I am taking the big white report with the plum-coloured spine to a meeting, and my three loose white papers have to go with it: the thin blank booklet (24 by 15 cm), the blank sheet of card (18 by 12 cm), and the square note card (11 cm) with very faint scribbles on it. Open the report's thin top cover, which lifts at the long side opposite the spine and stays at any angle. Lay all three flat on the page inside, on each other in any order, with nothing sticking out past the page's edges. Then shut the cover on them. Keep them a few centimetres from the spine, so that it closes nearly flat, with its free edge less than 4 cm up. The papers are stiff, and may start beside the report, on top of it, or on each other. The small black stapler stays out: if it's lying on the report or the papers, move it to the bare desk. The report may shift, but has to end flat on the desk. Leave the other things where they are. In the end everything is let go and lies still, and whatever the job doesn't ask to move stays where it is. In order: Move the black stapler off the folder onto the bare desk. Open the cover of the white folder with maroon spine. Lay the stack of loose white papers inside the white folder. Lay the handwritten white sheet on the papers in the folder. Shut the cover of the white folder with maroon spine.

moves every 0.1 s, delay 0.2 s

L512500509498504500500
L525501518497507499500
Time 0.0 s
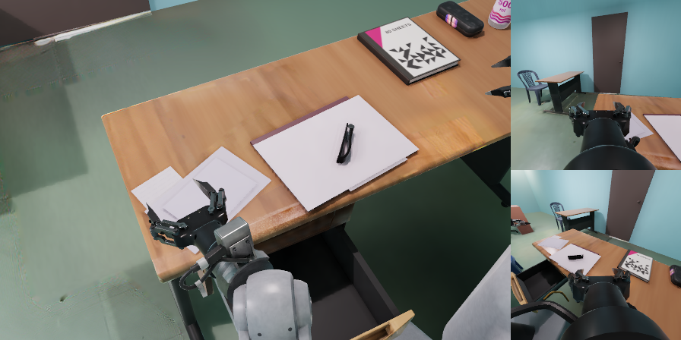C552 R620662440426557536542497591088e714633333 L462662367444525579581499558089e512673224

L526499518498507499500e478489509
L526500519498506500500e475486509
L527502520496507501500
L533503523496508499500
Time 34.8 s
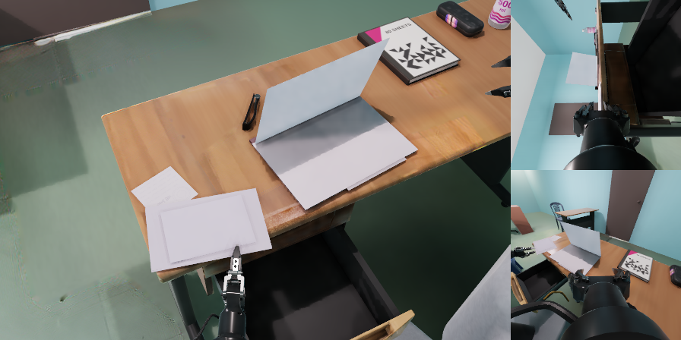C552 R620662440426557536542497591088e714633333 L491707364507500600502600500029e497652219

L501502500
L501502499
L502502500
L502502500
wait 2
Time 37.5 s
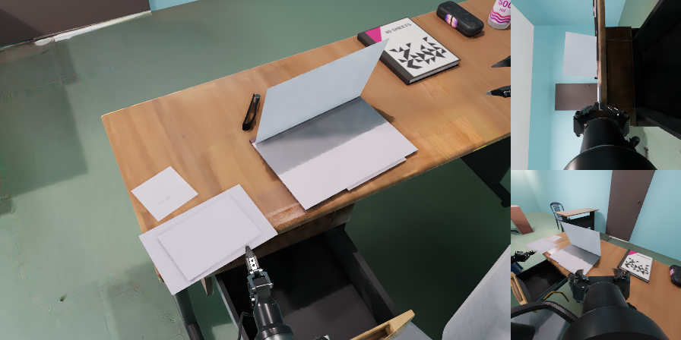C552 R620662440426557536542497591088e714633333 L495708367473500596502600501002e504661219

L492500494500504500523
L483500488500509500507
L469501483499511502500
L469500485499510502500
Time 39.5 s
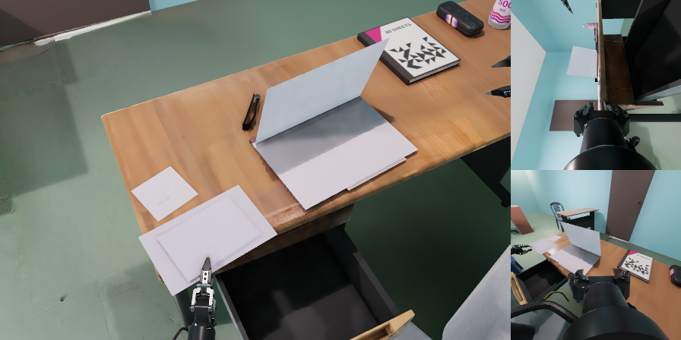C552 R620662440426557536542497591088e714633333 L477707358502499600502600500030e496649218

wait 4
L500500499500500500470
L500500499500500500470
L500500500500500500480
hold
L500495500
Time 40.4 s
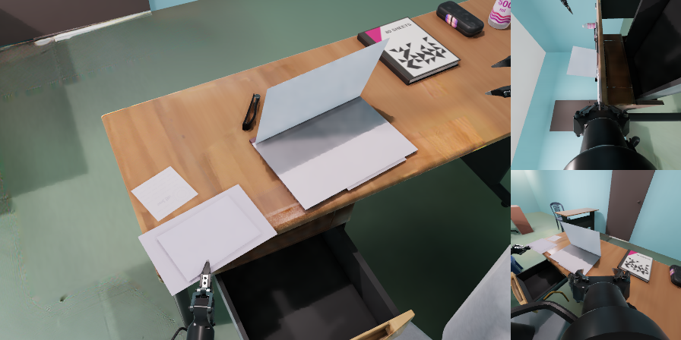C552 R620662440426557536542497591088e714633333 L476707358502500600502600500004e496648218

L500491500
L502480501
L504472503
L512465509
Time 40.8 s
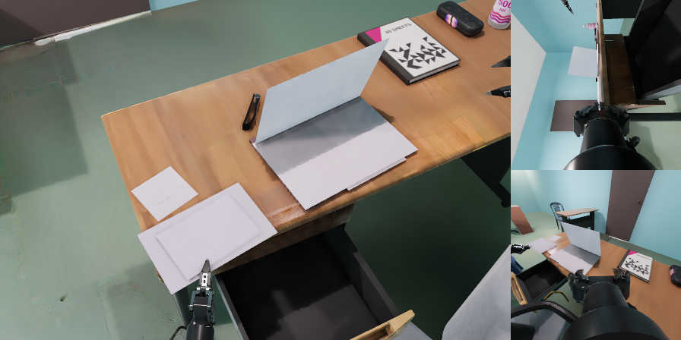C552 R620662440426557536542497591088e714633333 L477704358502500600502600500004e495646217

L519463513
L516474510
L507489504
hold
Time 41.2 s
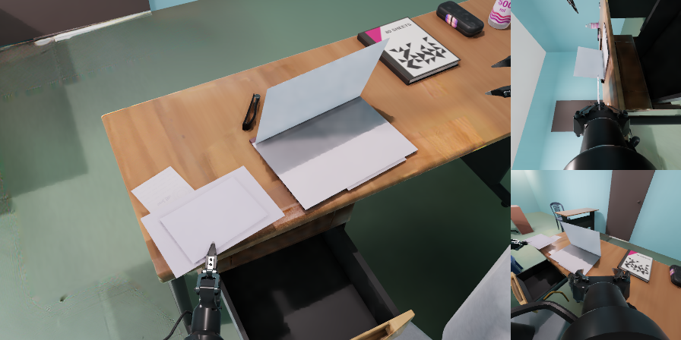C552 R620662440426557536542497591088e714633333 L481693361502500600502600500004e494640215

hold
hold
L511499509
L522497519
L527494520
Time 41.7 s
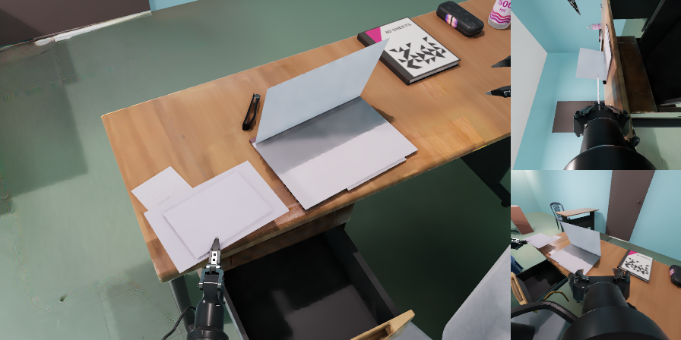C552 R620662440426557536542497591088e714633333 L482691362502500600501600500004e494640215

L528494520
L529496522
L533494525
L523496517
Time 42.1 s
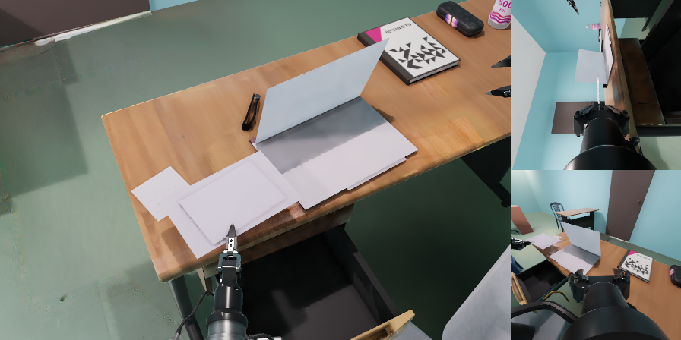C552 R620662440426557536542497591088e714633333 L492690371501500600501600500004e495645217

L523496517500501499497
L526498521498501499497
L534494525
L524494517
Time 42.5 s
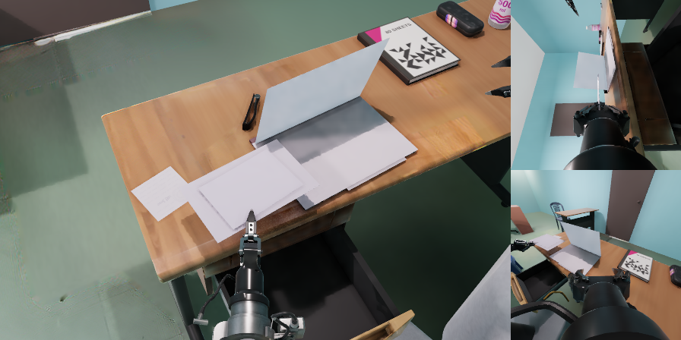C552 R620662440426557536542497591088e714633333 L501690379502502600502600498004e495651221

L524496517499501498497
L526499520498500498497
L533495524499501498497
L524497517
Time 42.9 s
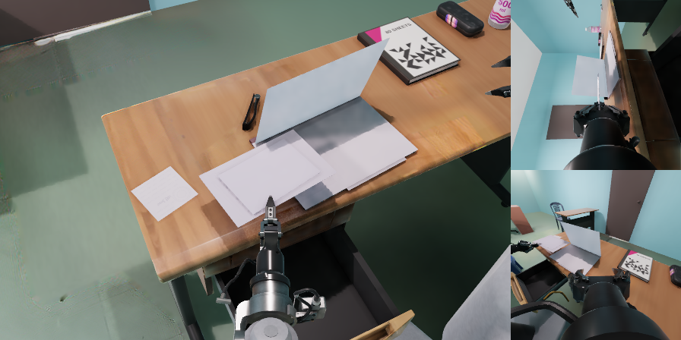C552 R620662440426557536542497591088e714633333 L509689385502504600503600496004e496657225

L523496517499501498497
L526499521497501498497
L533496525498502498497
L523496517
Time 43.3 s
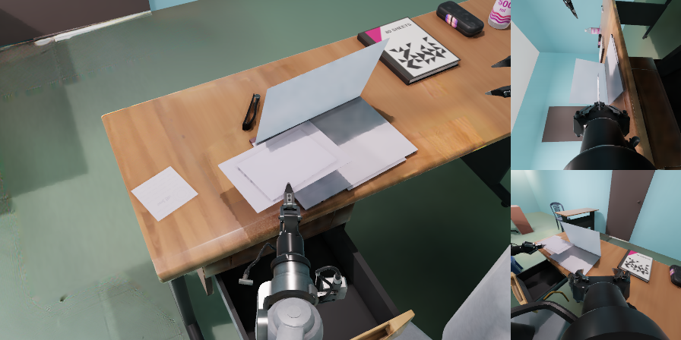C552 R620662440426557536542497591088e714633333 L519689394503507600506600493004e497665232

L523498516498501498497
L526501520497500497497
L534497525498501497497
L524498517498501498497
